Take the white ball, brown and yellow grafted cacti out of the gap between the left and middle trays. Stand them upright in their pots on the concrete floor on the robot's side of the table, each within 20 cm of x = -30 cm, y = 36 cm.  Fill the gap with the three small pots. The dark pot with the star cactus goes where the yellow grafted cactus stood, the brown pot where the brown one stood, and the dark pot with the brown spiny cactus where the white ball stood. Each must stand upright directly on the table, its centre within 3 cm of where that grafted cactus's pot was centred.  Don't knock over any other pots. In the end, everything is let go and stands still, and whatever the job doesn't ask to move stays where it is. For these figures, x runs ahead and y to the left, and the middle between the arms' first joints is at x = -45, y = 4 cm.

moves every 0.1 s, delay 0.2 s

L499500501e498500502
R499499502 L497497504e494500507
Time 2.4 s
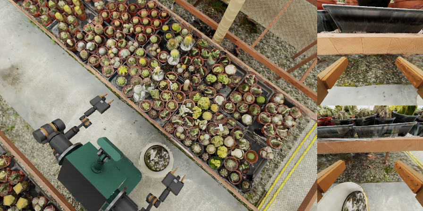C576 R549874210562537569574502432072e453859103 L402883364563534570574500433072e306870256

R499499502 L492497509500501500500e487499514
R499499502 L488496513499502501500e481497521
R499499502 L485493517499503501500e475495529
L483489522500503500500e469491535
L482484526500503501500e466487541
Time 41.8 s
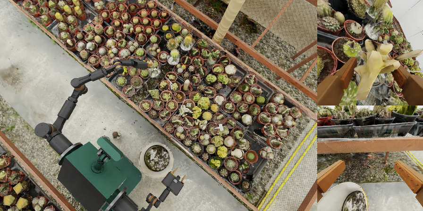C576 R549874210562537569574502432072e453859103 L491837418579557525559444441044e368799361

L505491495505501505490
L505490494506502505490
L506489495506502505490
L508487493507501506490
L509486491508501507490
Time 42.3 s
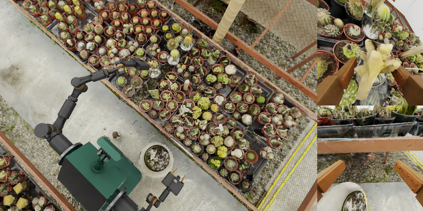C576 R549874210562537569574502432072e453859103 L493834415574561528562456434044e371793360

L509484491508502508490
L510483490508502508490
L510479489509503508490
L510477487509503508490
L510472485510503509490
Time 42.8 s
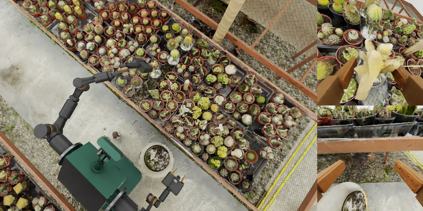C576 R549874210562537569574502432072e453859103 L497827411565567535564476427044e378785357

L511469484510503509490
L509474488508502507490
L507481491506501505490
L504490495503501503490
L502497498
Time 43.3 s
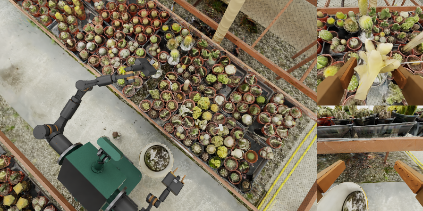C576 R549874210562537569574502432072e453859103 L502814403556570544562499422044e387775350

hold
hold
hold
L490500490500503500490
L480500479500505500490
L467499469500508501490
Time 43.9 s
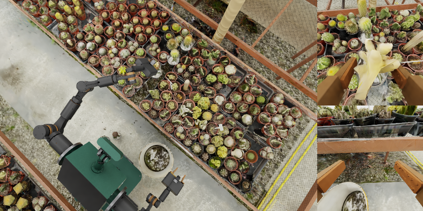C576 R549874210562537569574502432072e453859103 L501813401556570543561500421044e384773351

L459500460499511502490
L456500457499511502490
L455499457500511501490
L455500457499512501490
L456500457499512502490e454495509
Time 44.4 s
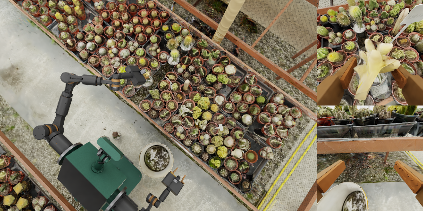C576 R549874210562537569574502432072e453859103 L481813379561572532545501410044e361771362

L456500456500511502490e458493506
L456499456500511501490
L456500456499511501490
L456500456499512502490
L457500456499512502490
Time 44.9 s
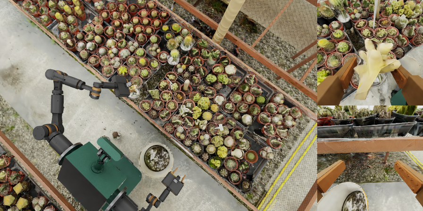C576 R549874210562537569574502432072e453859103 L457814355564575517524501403044e338771366

L457499456499511501490
L456506458500511501490
L456513460500512501490e464505495
L462531475500509500490e462517495
L468547490500506500490
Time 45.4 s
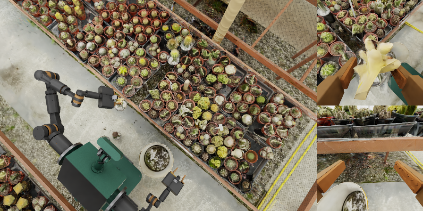C576 R549874210562537569574502432072e453859103 L434817332564577501502500400044e320776366

L475558501499504500490
L480561507498502499490
L481564510499502499490
L481565510499502499490
L481565509
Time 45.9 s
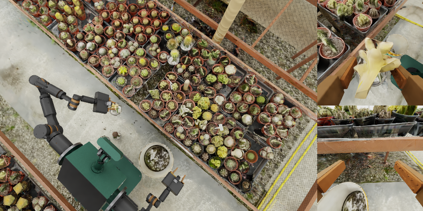C576 R549874210562537569574502432072e453859103 L423841332566575496494501400044e303790362

L481565509498501500490
L481564508499502499490
L480564509499502500490
L479564507
L479564506499499500490
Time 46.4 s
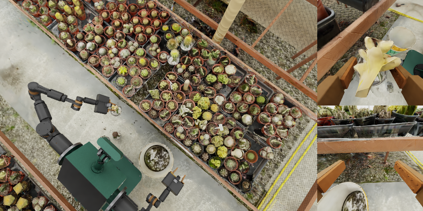C576 R549874210562537569574502432072e453859103 L415873337569572493490500401044e291804355

L478563502499497500490
L477564499499497501490
L476564496498495501490
L475563493498493501490
L472564489498490502490
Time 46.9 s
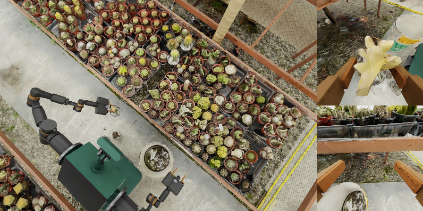C576 R549874210562537569574502432072e453859103 L405905342570571496494501400044e285817346

L472563487498489502490
L471561483497487502490
L471559482497485503490
L470559479497483503490
L470557479498482503490
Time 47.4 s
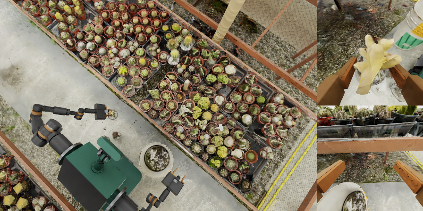C576 R549874210562537569574502432072e453859103 L389939338567574511516500401043e279843316

L469556476497481503490
L470555477497481503490
L471555477498480503490
L472554477498480503490
L474555477497481502490
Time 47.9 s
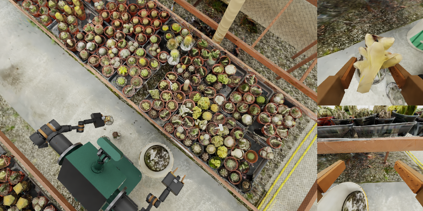C576 R549874210562537569574502432072e453859103 L373968329555578530548500412043e287861275

L476556480498482502490
L487556487498488501490
L498556492498493500490
L503541502
L505528503
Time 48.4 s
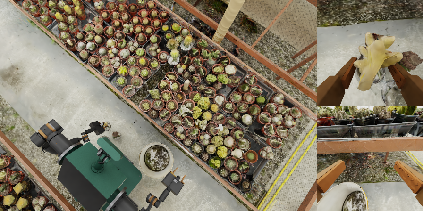C576 R549874210562537569574502432072e453859103 L362996319544581539567500425043e313871252

L503521503
L502517503
L501509503500500500531
L501503502500500500531
L501501500500500500527
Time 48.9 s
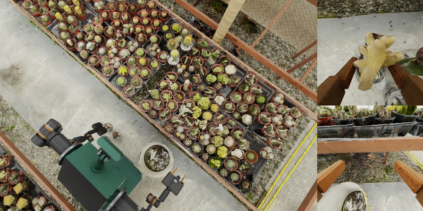C576 R549874210562537569574502432072e453859103 L363999319544581539568499427046e327877264

L500500500500500500515
hold
hold
hold
L500486500
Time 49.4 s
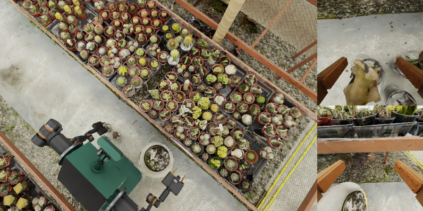C576 R549874210562537569574502432072e453859103 L364999320544580540568499427073e327877265

L500471500
L501454497
L501444497
L508441503500502501483
L514443511499503502483
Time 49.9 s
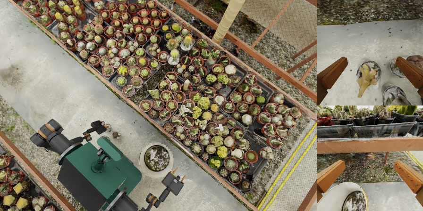C576 R549874210562537569574502432072e453859103 L364991322543580541569500427073e313871255

L521445518498504502490
L524448522498504502500
L526449525499504502500
L527449526499504502500
L528448527499503501500
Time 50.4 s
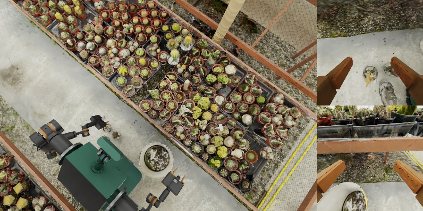C576 R549874210562537569574502432072e453859103 L374963332541584536566500425057e292864266

L528447527499503501500
L530446524499503502500
L532446522499503502500
L535445518
L537445514500501500500
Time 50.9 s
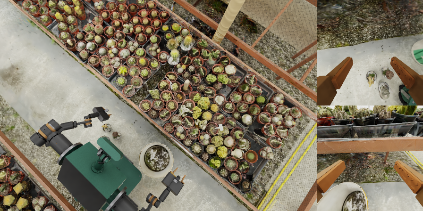C576 R549874210562537569574502432072e453859103 L389936344539587531562500422057e292865288

L539447507e533507538
L541446504500500500500e540506538
L541448498
L544448494500500499500
L544451488500499499500
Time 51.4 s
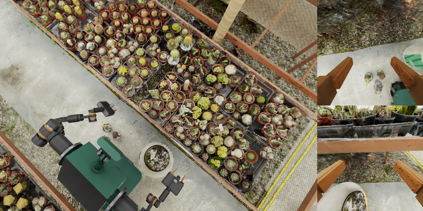C576 R549874210562537569574502432072e453859103 L408908347537588530562501422057e310868306

L546451484500498499500
L546453479500498499500e565495520
L546454477501498498500e565490518
L545456478502498499500
L546457476501498498500
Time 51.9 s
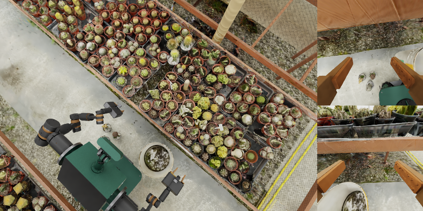C576 R549874210562537569574502432072e453859103 L430885338536588531565500424057e343868313

L548458476501497497500
L549460477502495497500e563475499
L551463478504494497500e559471498
L553464480506494496500
L555468480506492495500
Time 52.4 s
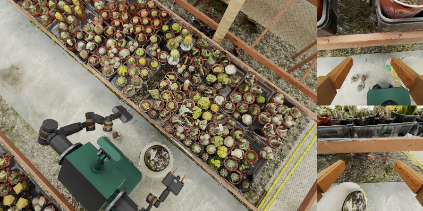C576 R549874210562537569574502432072e453859103 L451866327536586536571500429057e373860313

L556471481507491494500
L554475483508491494500
L553478484508490493500e539465484
L540484488506492495500e529471489
L528488493505495497500
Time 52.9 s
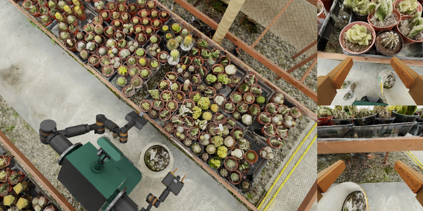C576 R549874210562537569574502432072e453859103 L483851317537576554583500444057e398845305

L514494496502497498500
L504498499
hold
hold
hold
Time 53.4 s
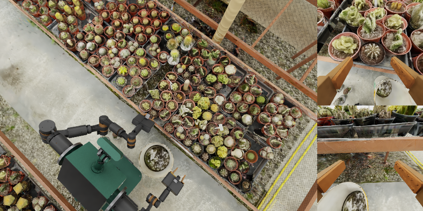C576 R549874210562537569574502432072e453859103 L490848315536573559586500448057e405838302

L504509505
L508518510
L509522513
L509523514
L507518512
L505514509
L504511508
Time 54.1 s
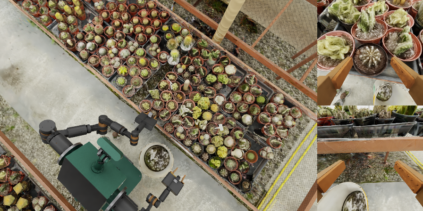C576 R549874210562537569574502432072e453859103 L494857320537572559585499448057e403839303

L504511508
L502506504500500500460
L500502501500500500460
L500501500500500500460
L500500500500500500460
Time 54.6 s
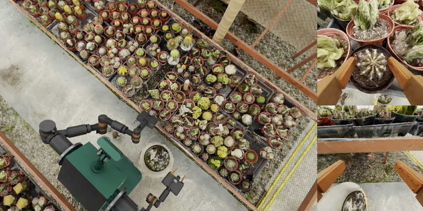C576 R549874210562537569574502432072e453859103 L496862324536572559586499448048e402840304

L500500500500500500460
L500500500500500500460
L499492499
L499484497
L499475497e508486507
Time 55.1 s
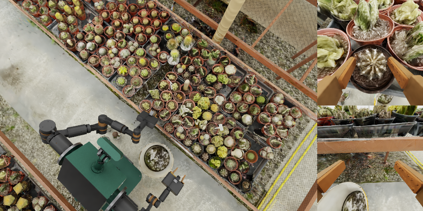C576 R549874210562537569574502432072e453859103 L496861323536573559586500448047e403838304

L499470498e509482509
L499461499
L499455498
L500455497
L499457497
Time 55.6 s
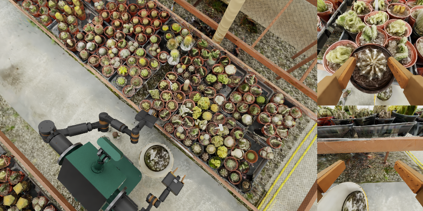C576 R549874210562537569574502432072e453859103 L495847323535573559586500449047e407832306

L500467498
L501477499e506482506
L500489499e503489506
L500495501
hold
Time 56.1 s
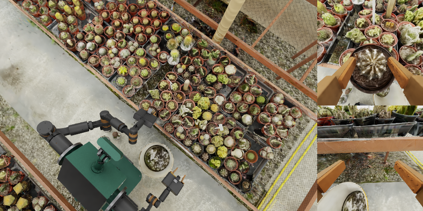C576 R549874210562537569574502432072e453859103 L495830321536573558585499448047e411822308

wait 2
L499500513
L499499527
L498499544
L497499554
L496499560
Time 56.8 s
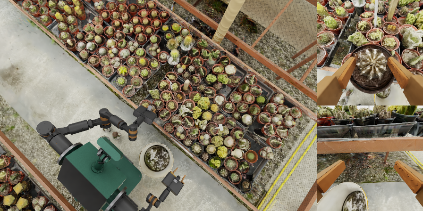C576 R549874210562537569574502432072e453859103 L494830328537572558585499448047e410821313

L496499561
L496498562e483488534
L496498561e483486533
L499497563501502500490
L502499561501504500490
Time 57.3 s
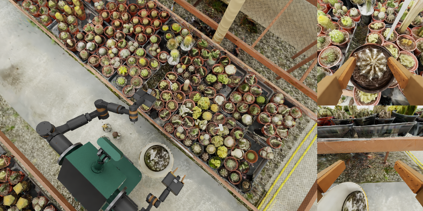C576 R549874210562537569574502432072e453859103 L494829359537573558585499447047e403818328

L509500559500507500490
L515500558500509500490
L517510554500510500490
L518520549500511500490e503481503
L511538531500507500490e501498499
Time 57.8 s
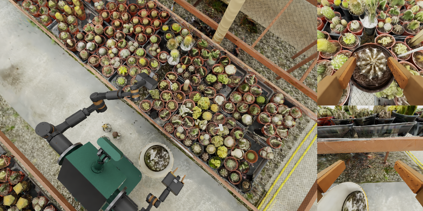C576 R549874210562537569574502432072e453859103 L501831393546572553576500435047e398811337

L503551517
L501553505
L500546502
L499531501
L499521499
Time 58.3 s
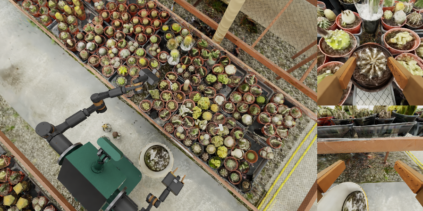C576 R549874210562537569574502432072e453859103 L503854403549572550572499431046e398814336

L500516500
L500514500
L499509500500500501515
L500504500500500500515
L500501499500500500513
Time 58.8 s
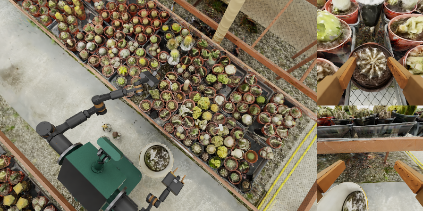C576 R549874210562537569574502432072e453859103 L503862402548572549572499430047e398817334

hold
hold
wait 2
L498487497
L495473495
L492460483500502500510
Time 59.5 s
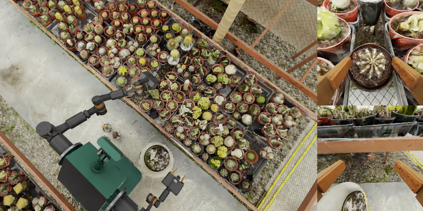C576 R549874210562537569574502432072e453859103 L503862402548573549572500430061e398817334

L488453472500503500510
L488458459500505500500
L488467450499506500500
L491475445499506500500e489499510
L494479443499507501500e495496506
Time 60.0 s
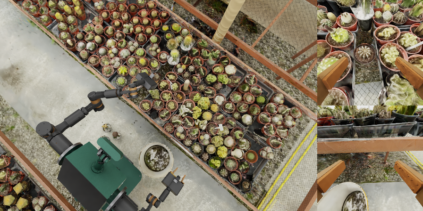C576 R549874210562537569574502432072e453859103 L497840384550573546567500426071e391817341

L500487442500507501500
L507494439499507500500
L514504438499507501500
L518508439500507501500e517497485
L519511439500508501500e517496484
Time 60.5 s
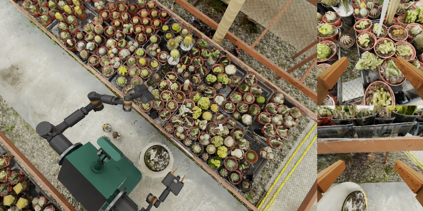C576 R549874210562537569574502432072e453859103 L498834353555574538558499418071e393818339

L519510441500507502500
L520511440499507502500
L520511439499507501500
L519512440499507501500
L519512439499507501500e519492475
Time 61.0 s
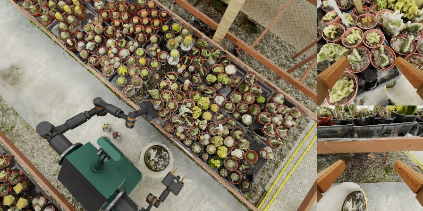C576 R549874210562537569574502432072e453859103 L508840322557576530547500412071e403817328

L518511442500507501500e519490475
L518509446501506501500
L514507458500505501500
L509505470499504500500
L504502487
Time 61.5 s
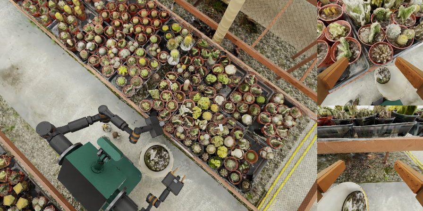C576 R549874210562537569574502432072e453859103 L518845292559577522536499407071e411815315

L501501496
L500500500
hold
L506510502
L511520503
L513525504
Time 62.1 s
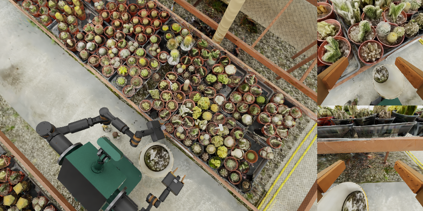C576 R549874210562537569574502432072e453859103 L520847290560577521535499406071e413816311

L514525504
L511520503
L508515503
L508512503
L507512503
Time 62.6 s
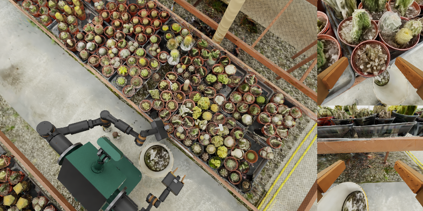C576 R549874210562537569574502432072e453859103 L526858292560577521535499406071e413818307

L504507501500500501460
L501502500500500501460
L500500499500500500460
L500500500500500500460
L500500500500499500460
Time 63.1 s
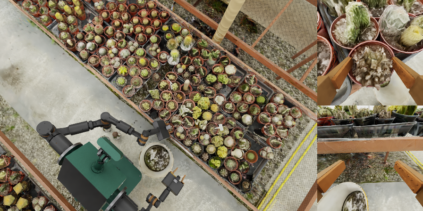C576 R549874210562537569574502432072e453859103 L528861293559578521535499406057e414818305

L500500500500500500460
L498489500
L497479500
L498464498
L498453498e507469509
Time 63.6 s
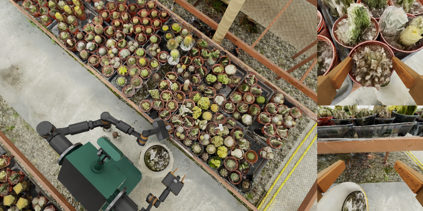C576 R549874210562537569574502432072e453859103 L527859292559578522535500406057e414816305

L499446498e507463509
L499444498
L500455498
L500467498
L500484499
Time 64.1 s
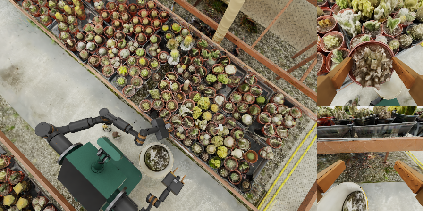C576 R549874210562537569574502432072e453859103 L526833291559578521535499406057e417802308

L500495500
hold
hold
L496500513500499500490
L492499525
L486499542500498500490
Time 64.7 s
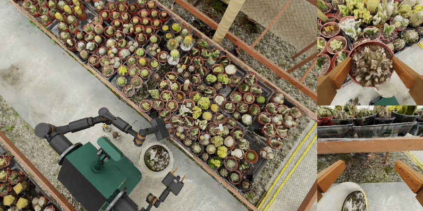C576 R549874210562537569574502432072e453859103 L526829291559578521535499406057e417799310

L482499553500497500490
L479500558500496500490
L477500558500496500490
L475500558500496500490e472499541
L474500557500496500490e470496540
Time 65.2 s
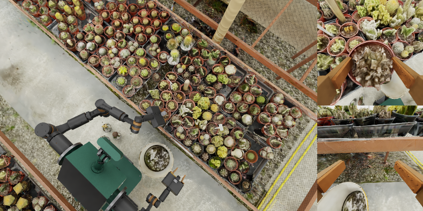C576 R549874210562537569574502432072e453859103 L517828315558578524539500408057e409802325

L473499558501496500490
L471500557500496500490
L470500555500495500490
L469501555500495500490
L468501554500496500490e465498527
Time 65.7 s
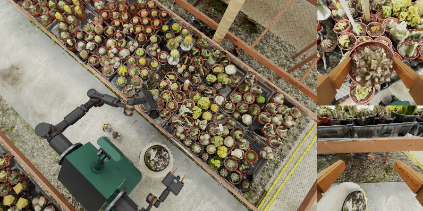C576 R549874210562537569574502432072e453859103 L502829348556578529546500411057e393803345

L467501554500495500490e464496526
L469509552500495500490
L471518549500496500490
L481538533500497500490
L491554518
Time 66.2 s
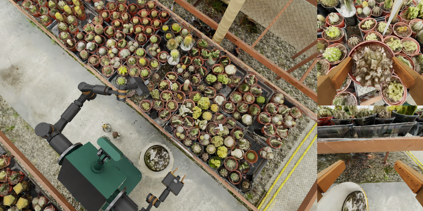C576 R549874210562537569574502432072e453859103 L486833375553578533553500415057e377806355

L496555506e487521500
L499547501e492515499
L498532502
L499522500
L500516500
